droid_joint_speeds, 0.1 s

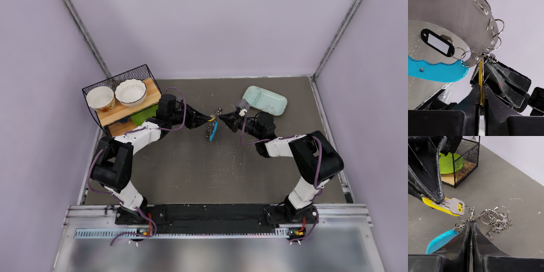R joints 24 98 37 64 -33 -2, 371 -35 171, 53 84 4, 84 -54 5, 2. L joints -22 95 57 8 37 -85, 357 25 179, 41 -82 -40, 41 -23 88, 4. Camera -165 16 960, 49 3 -87, 0 -100 -3

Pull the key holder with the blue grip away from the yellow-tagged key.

[-0.02, 0.29, -0.07, 0.68, -0.02, 0.18, 1.00, 0.07, 0.16, -0.24, 0.66, 0.28, -0.60, 1.00]
